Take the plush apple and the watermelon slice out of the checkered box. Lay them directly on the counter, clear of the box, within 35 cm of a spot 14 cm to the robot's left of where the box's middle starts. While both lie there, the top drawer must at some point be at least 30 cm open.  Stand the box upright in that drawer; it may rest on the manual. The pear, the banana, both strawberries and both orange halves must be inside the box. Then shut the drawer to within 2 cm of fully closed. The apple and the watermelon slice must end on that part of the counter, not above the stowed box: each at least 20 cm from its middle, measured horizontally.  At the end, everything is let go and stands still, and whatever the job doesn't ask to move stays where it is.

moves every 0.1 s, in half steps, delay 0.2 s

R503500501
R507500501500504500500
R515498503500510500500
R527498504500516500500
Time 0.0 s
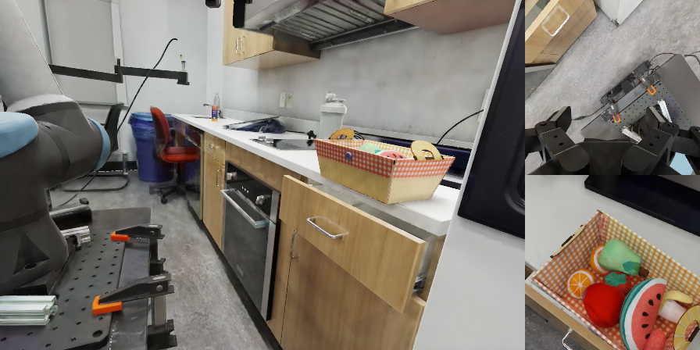C515 R483469366501600498468498405085

R539498504500524500500
R551498507500532500500
R562500510500538500500
R574500511502546499500
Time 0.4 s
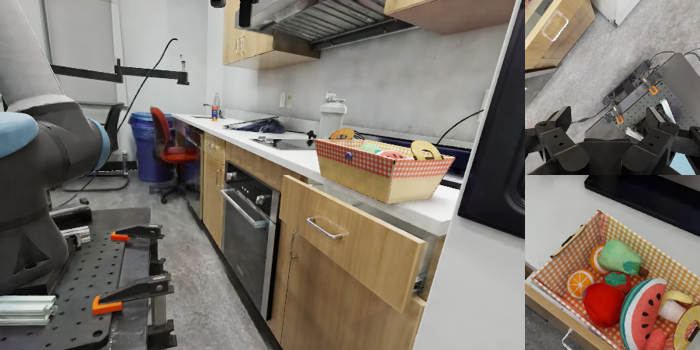C515 R486468366501600498462499407085

R584502514502552499500
R594504515502558499500
R603508520502562499500
R612512522502566499500
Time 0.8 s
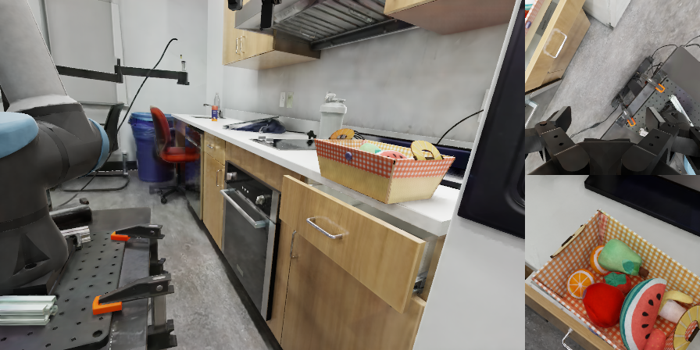C515 R494468367501600498446499416085

R618516526502570499500
R624522529502574499500
R628528532502578499500
R634534535500580500500
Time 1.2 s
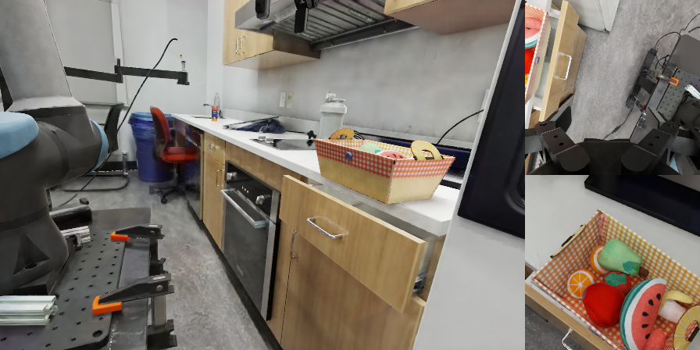C515 R507469370501600499425500434085

R636542539501582502500
R637548540501584502500
R638554542503586501500
R637560545502586499500
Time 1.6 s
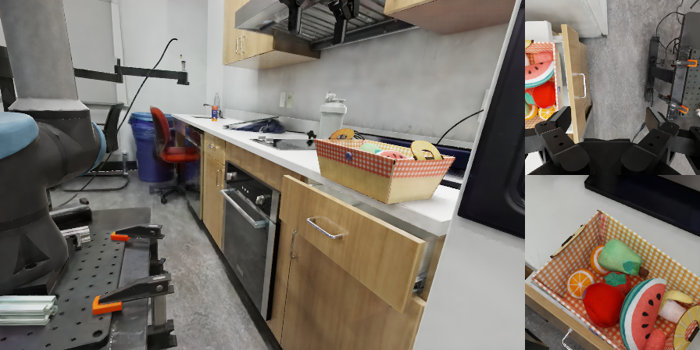C515 R523473373501600499408500462085

R635566546502586499500
R633572549502584499500
R628578549500582500500
R625582551501582502500
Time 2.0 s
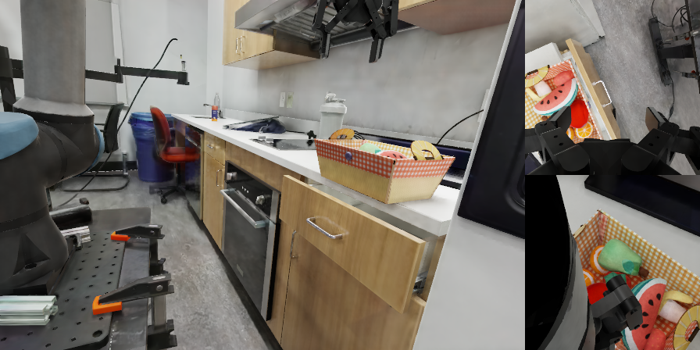C515 R540479378501600499400501497085

R619584550501580502500
R613586551501576502500
R606586550501574502500
R596586549500570500500
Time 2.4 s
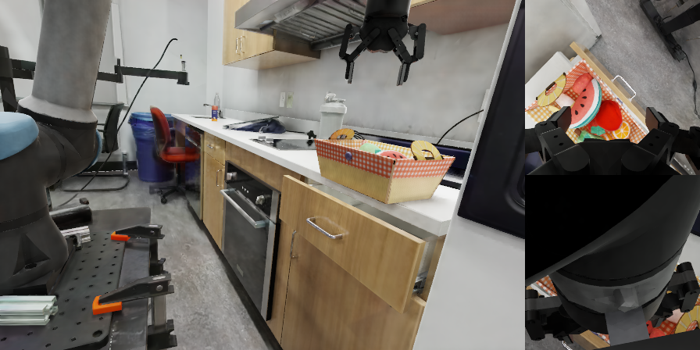C515 R555488384500600499405501531085

R589584548500566500500
R580582544500560500500
R572578541500554500500
R563572537500548500500
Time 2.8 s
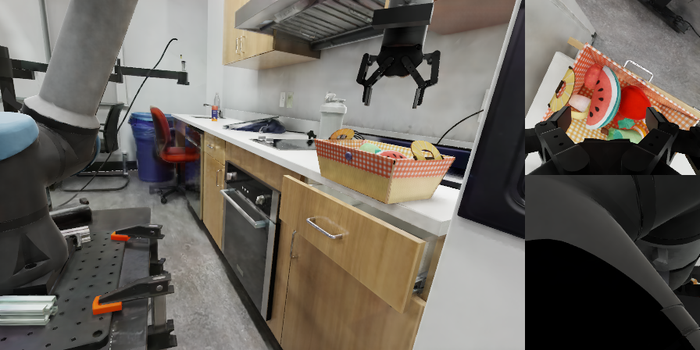C515 R567498389500600499418500558085

R554564533501542502500
R543554529501536502500
R533544523501528502500
R523534517500520500500
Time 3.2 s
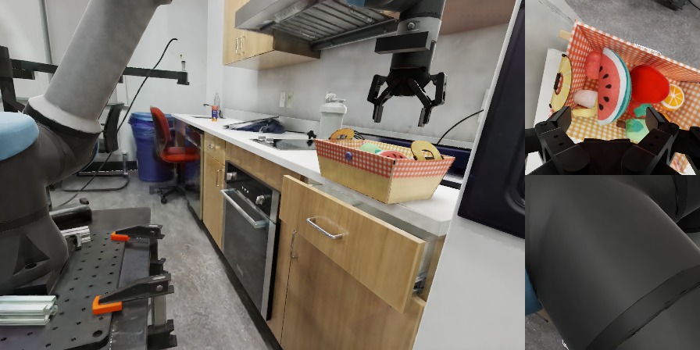C515 R575506394500600500432500574085

R514522513500512500500
R507516510500506500500
R503510505
R502508504
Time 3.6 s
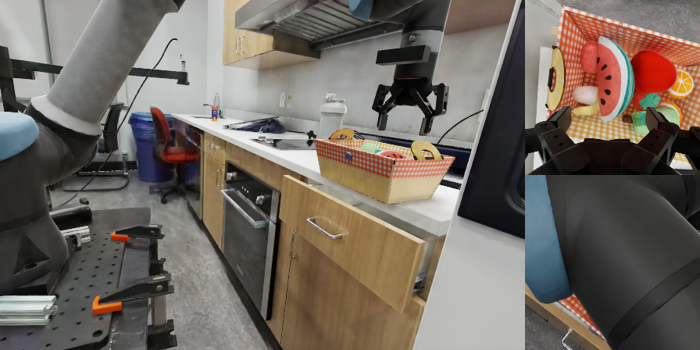C515 R579510396500600500440500580085

R499506503
R499504503
R499504503
R499504503
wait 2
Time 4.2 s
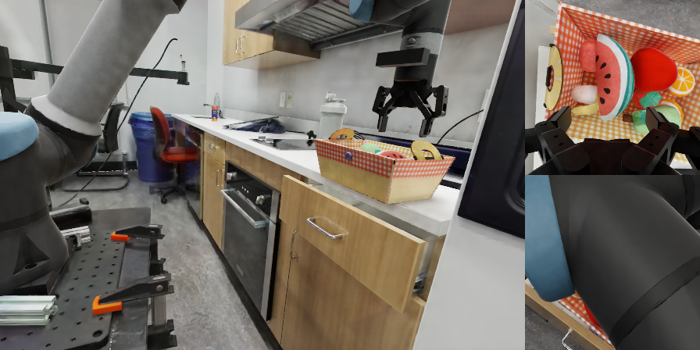C515 R579511396500600500440500580085

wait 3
R496510500500500500495
R492522502500500500495
R492526502500500500495
R488532502500500500489
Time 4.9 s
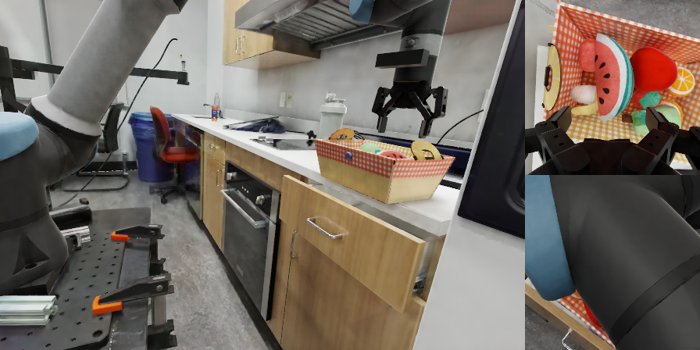C515 R579512396500600500440500580085

R486536503500498500492
R486534503500498500494
R488536502500498500493
R489538501
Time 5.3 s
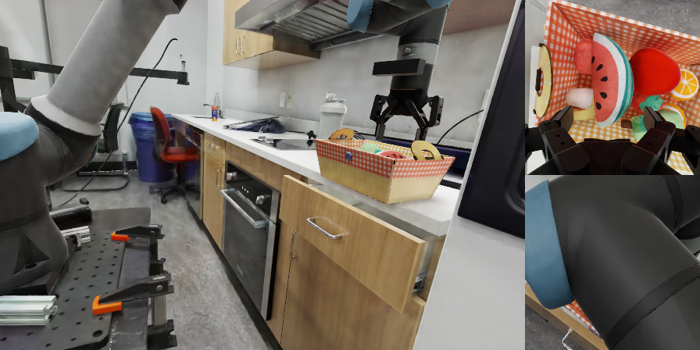C515 R578516397500600500440500580078

R491530500
R493532499
R494534501
R496528500
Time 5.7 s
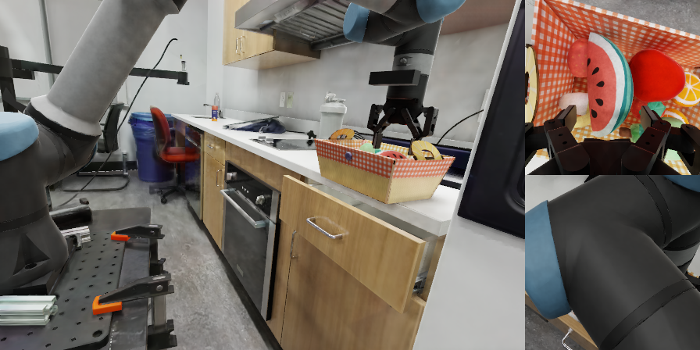C515 R577521397499600500440500580073

R496532500
R497538499
R497532499
R497534499
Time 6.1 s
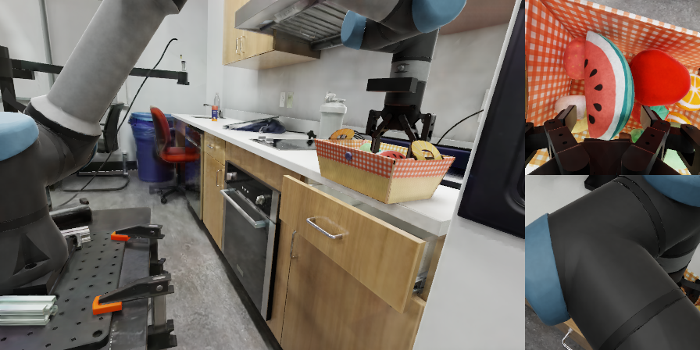C515 R577524397500600500440500580073

R497534499
R497530499
R497528499
R497520499500500500460
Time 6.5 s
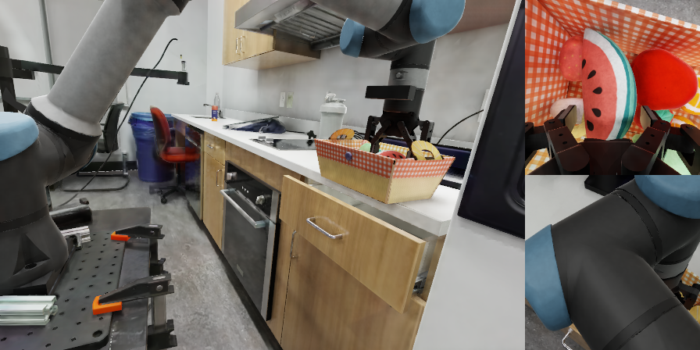C515 R577528397500600500440500580073

R496516500500500500460
R496512500500500500460
R496508500
R496506500501500502460
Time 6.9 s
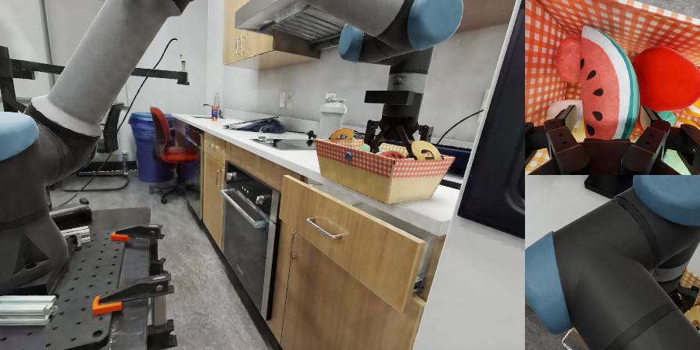C515 R577530397500600500440500580069

R497504499501500502460
R497504499501500502460
R497504499501500502460
R499502498500500500460
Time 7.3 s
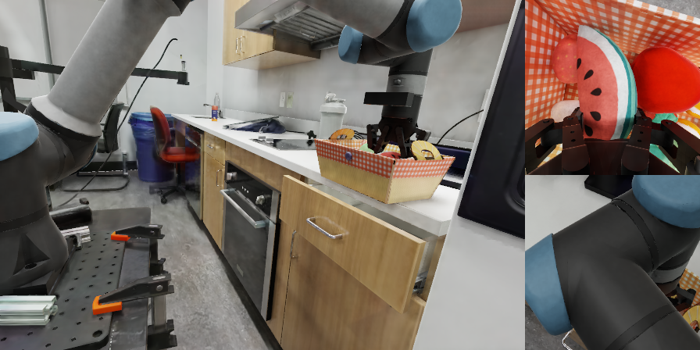C515 R577530397500600500440500580045

hold
hold
hold
hold
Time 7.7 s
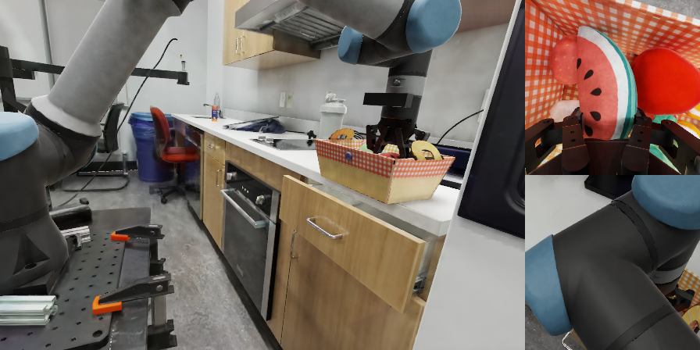C515 R576531397500600500440500580045

R501480497
R501464497
R500424500
R500386504
R489362531
R476348558
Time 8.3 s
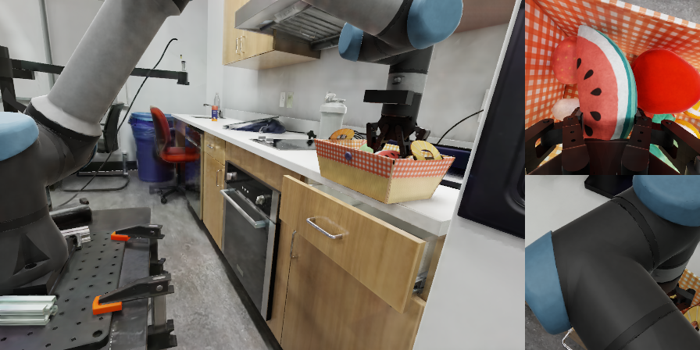C515 R576528397499600500440499580045

R460352591
R464386581
R455394599
R450398610
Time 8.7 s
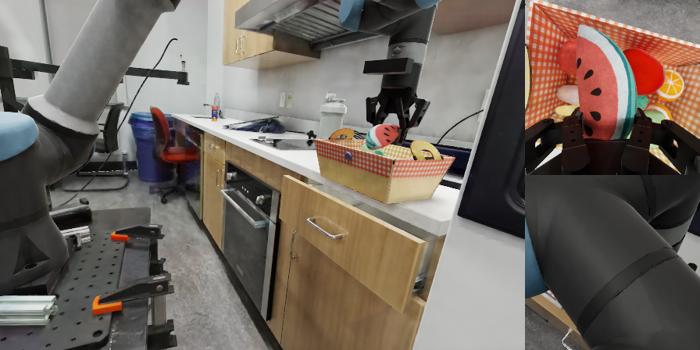C515 R574513403499600500440499580045

R442394626
R453414604
R455420599
R458426591
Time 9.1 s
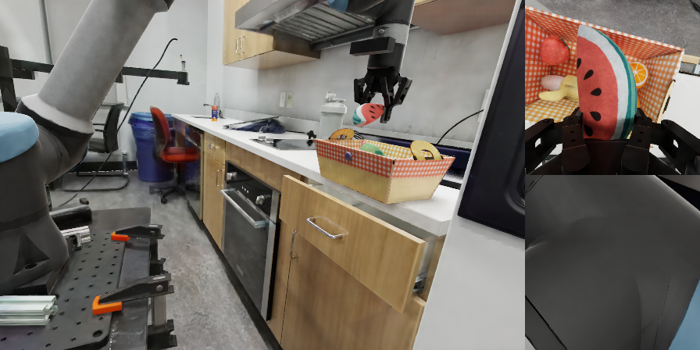C515 R568502415499600500440499580045

R469444569
R478460548
R486476530
R493486517
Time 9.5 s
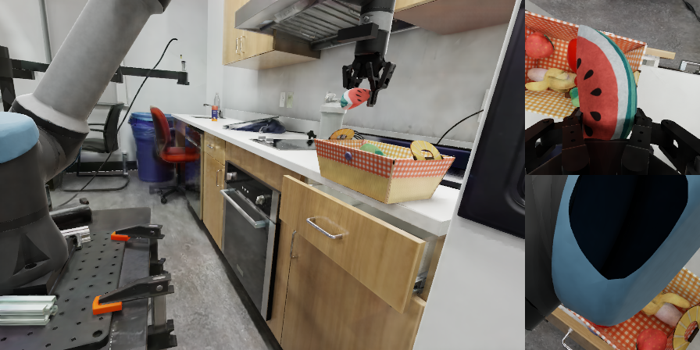C515 R563494425500600500440500580045

R497490511
R499494507
R500494504
R499496503
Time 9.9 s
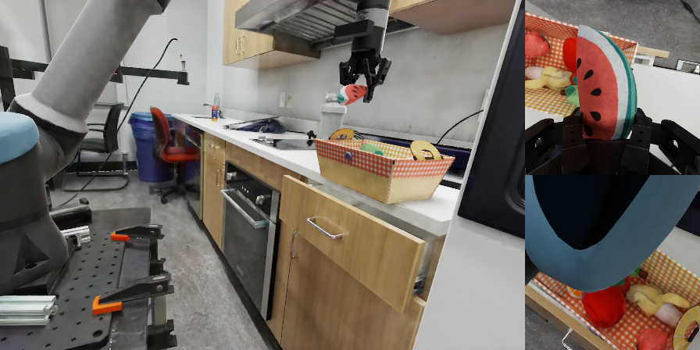C515 R562492428500600500440500580045

hold
hold
R501518531
R496560616
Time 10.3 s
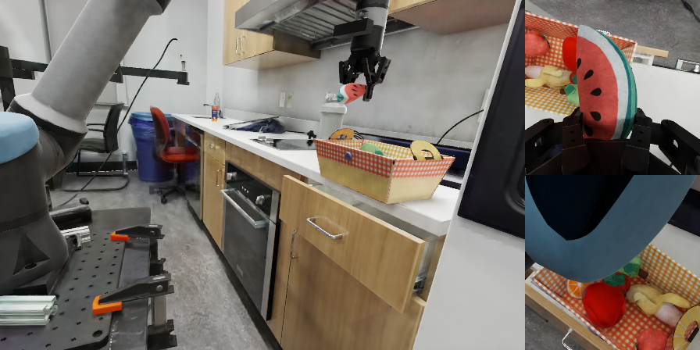C515 R562491428500600500440500580045

R475622729
R475614713
R440664795
R445630729
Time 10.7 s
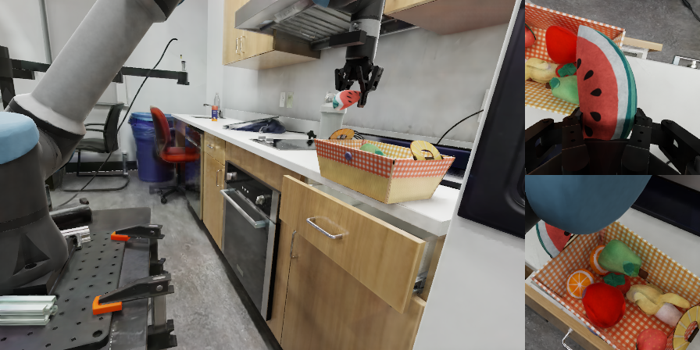C515 R562497440500600500440500580045

R454598669
R421630714
R435602664
R404634707
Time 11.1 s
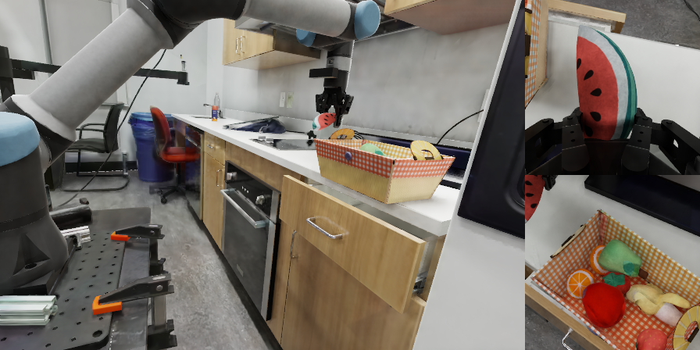C515 R556513469500600500440500580045

R421606658
R422600643
R444568595
R464544560
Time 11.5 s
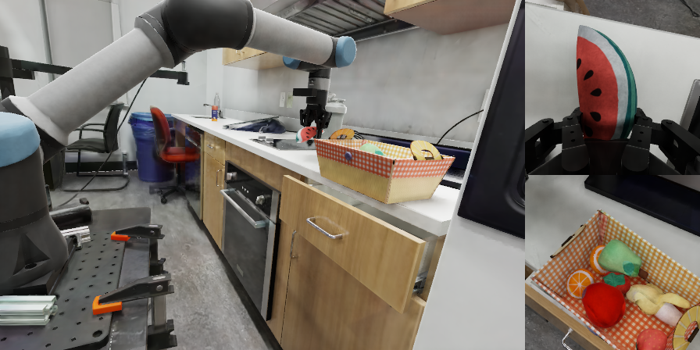C515 R546527491500600500440500580045

R479526534
R491514516
R498508508
R499504503
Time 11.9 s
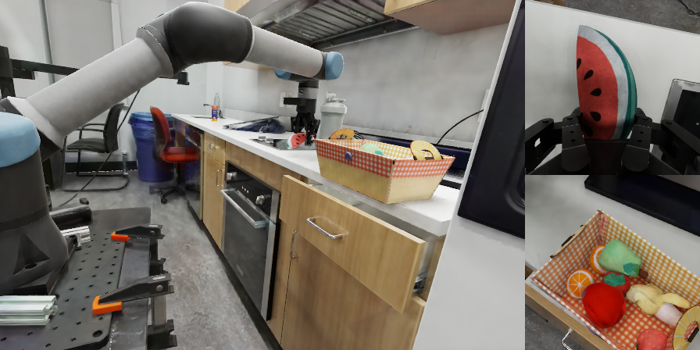C515 R540533500500600500440500580045

hold
hold
hold
hold
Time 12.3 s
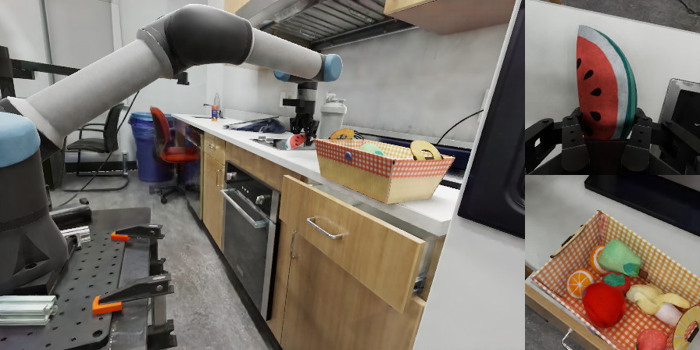C515 R540534501500600500440500580045

hold
hold
hold
hold
R501496497
R502496499
R502496499
R502496499
R502496499
R500496500
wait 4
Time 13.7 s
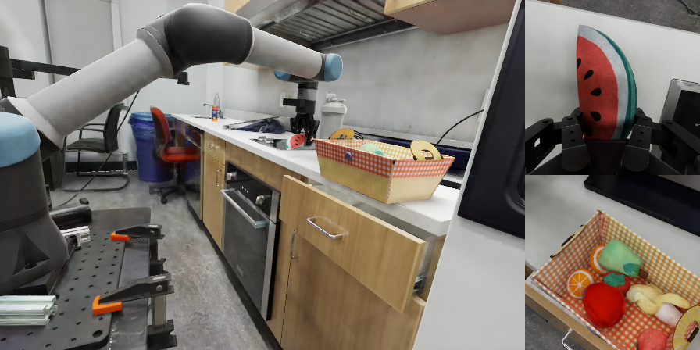C515 R540534500500600500440500580045

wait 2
R500512500
R500520500
R500526500
R500528500
R500526500
R500522500
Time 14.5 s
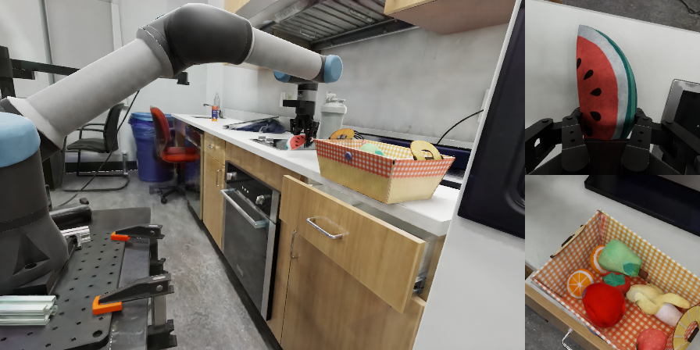C515 R540535500500600500440500580045

R500516500499500503540
R500512500499500503540
R500512500499500503540
R500510500498500501540
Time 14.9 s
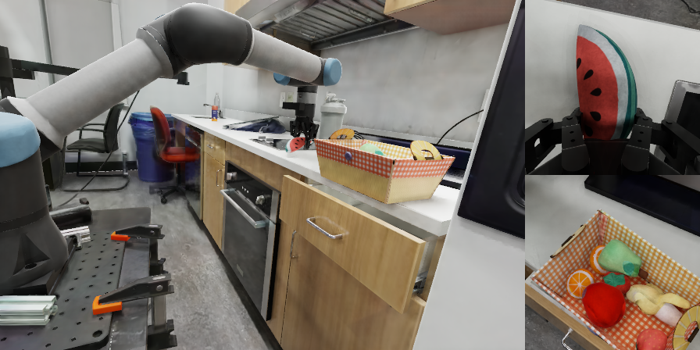C515 R540537500500600500440500580045

R500510500500500500538
R501510502500500500524
R501508502500500500510
R500506500
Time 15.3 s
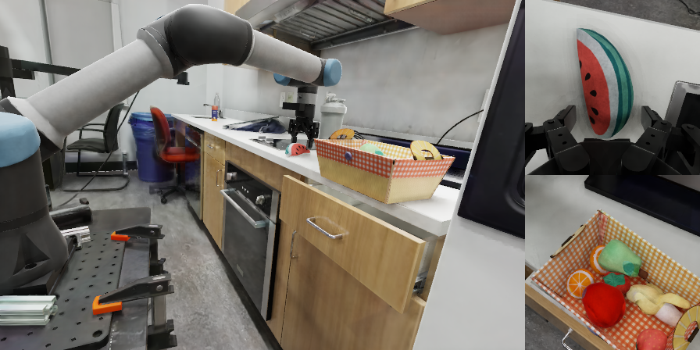C515 R540537500500600500440500580080

R500504500
hold
hold
hold
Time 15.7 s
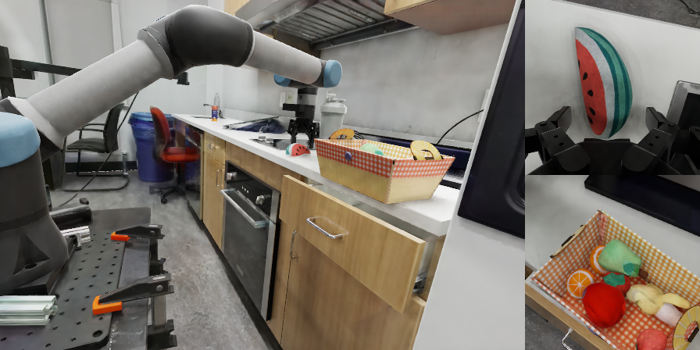C515 R540538501500600500440500580085

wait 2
R500478500
R500460500
R503428480
R505402463
R514390429
R519384399
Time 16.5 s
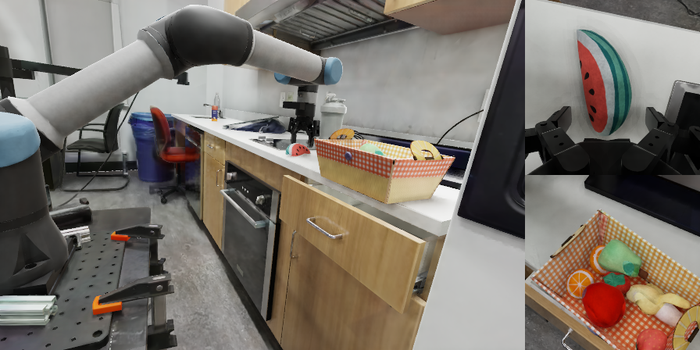C515 R540535500499600500440500580084

R523386377
R524390362
R525392355
R517416387
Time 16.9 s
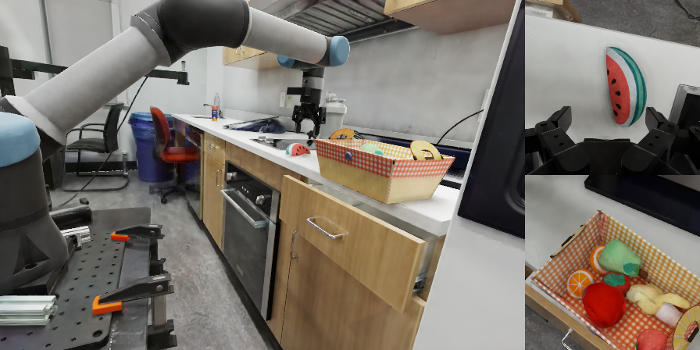C515 R542523490500600500440500580084

R519418386
R517416382
R520410372
R521404362
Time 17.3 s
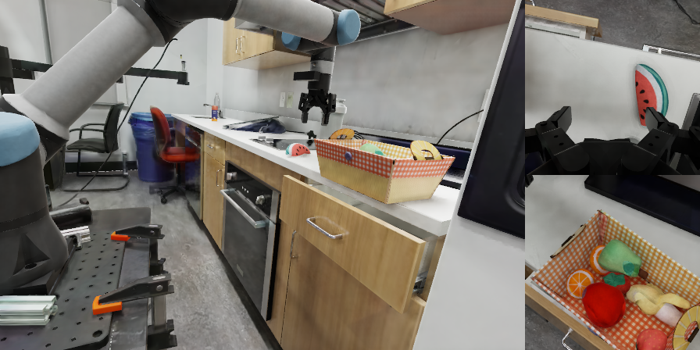C515 R545513475500600500440500580084

R523400356
R521408364
R518416377
R511438410
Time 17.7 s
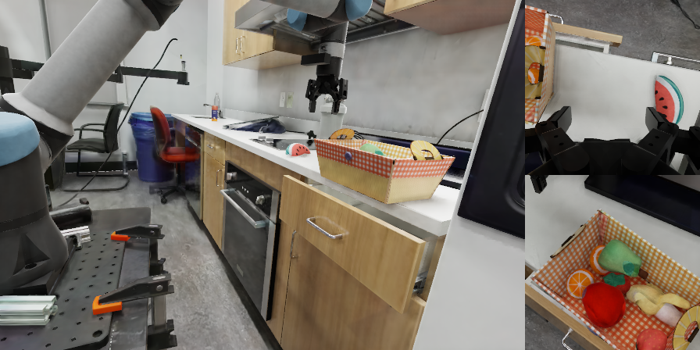C515 R548502459500600500440500580084

R506456443
R501472468
R500482482
R497488490
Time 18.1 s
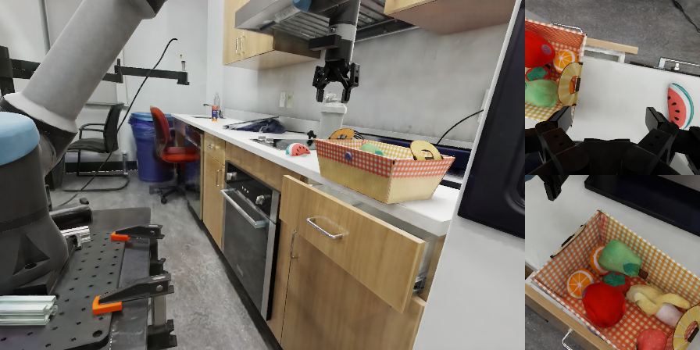C515 R550495447500600500440500580084

R497490495
R498492496
R497496499
R497498499
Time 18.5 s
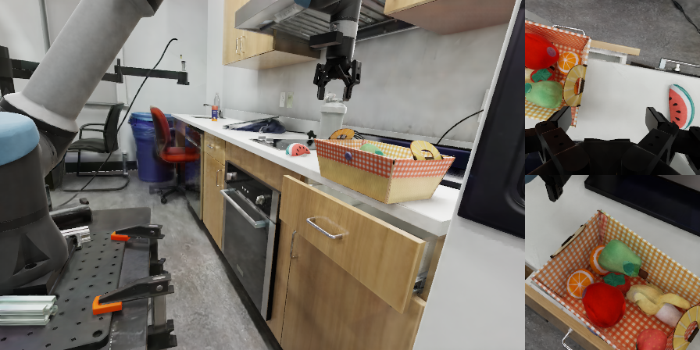C515 R550494446500600500440500580084

hold
hold
hold
R509510484
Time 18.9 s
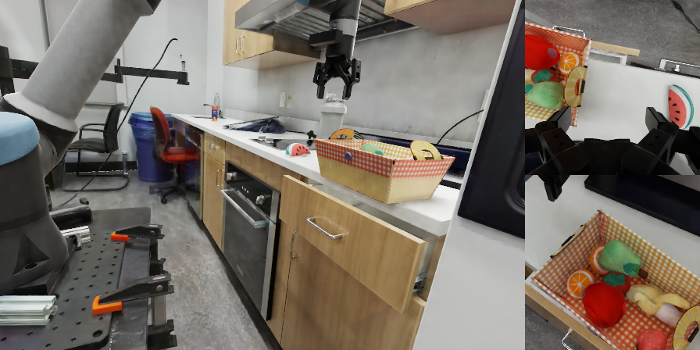C515 R550493445500600500440500580084

R529534439
R550566376
R562598315
R560618273
R544596314
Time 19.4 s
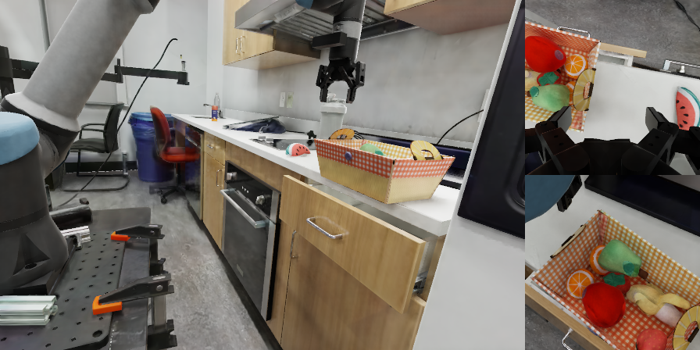C515 R553497439500600500440500580084

R529594321
R516574360
R508552400
R503534437
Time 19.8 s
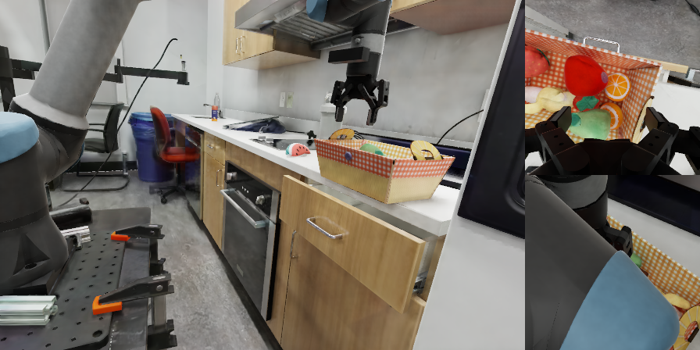C515 R559509415500600500440500580084

R502518465
R500508484
R501504493
hold
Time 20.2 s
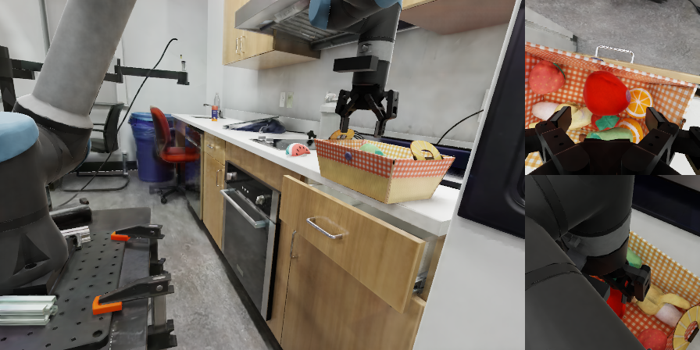C515 R560514406500600500440500580084

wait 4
R501512502
R500524500
R500528500
R500536500
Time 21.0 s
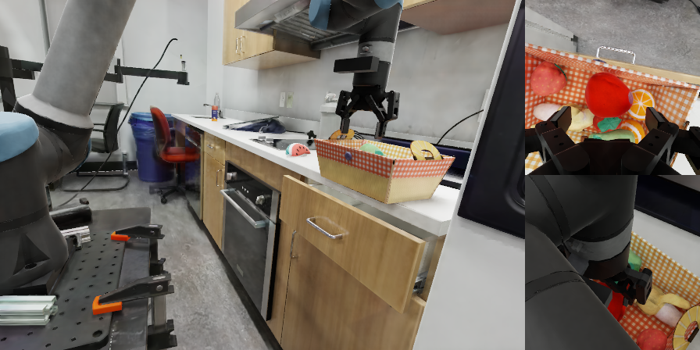C515 R560515405500600500440500580084

R500544500
R502544499
R502550499
R501552497
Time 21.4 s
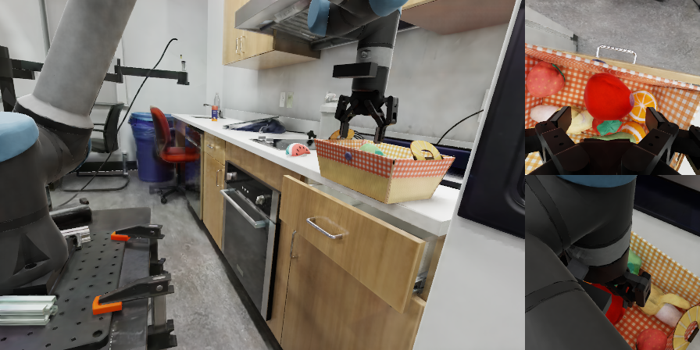C515 R560518405501600500440500580084

R499544498
R499544498
R500546500
R500540500
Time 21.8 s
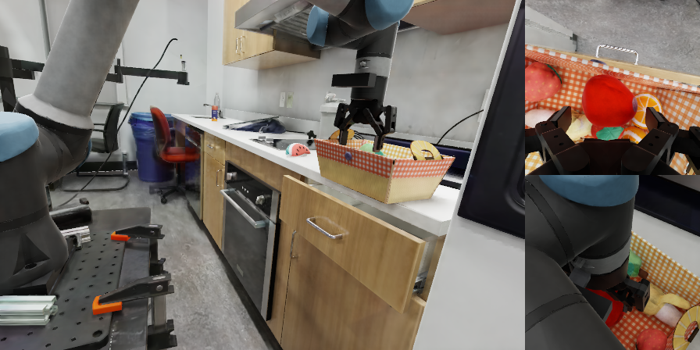C515 R560522405501600500440500580084

R500544500
R500546500
R500548500
R500548500
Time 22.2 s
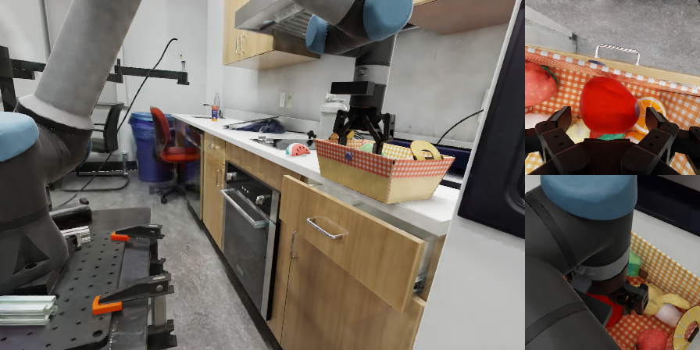C515 R560526405501600500440500580084

R500540500
R498534501
R498524501499502503460
R498516501499502503460
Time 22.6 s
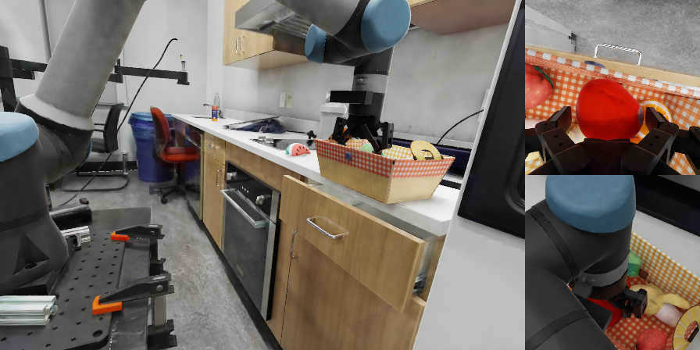C515 R560531405501600500440500580084

R498510501499502503460
R500504500
R500498500500500500460
R500492500500500500460
